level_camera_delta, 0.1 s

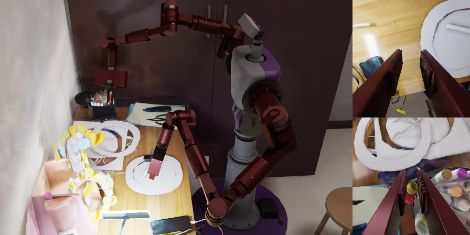R -350 1113 1789, -8 88 -47, -98 2 20, 12. L -96 1112 1213, -26 97 5, 19 0 98, 21. Camera 1272, 0 56 83, 100 0 0

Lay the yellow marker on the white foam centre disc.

R499486498500499500488 L500500500500500500499
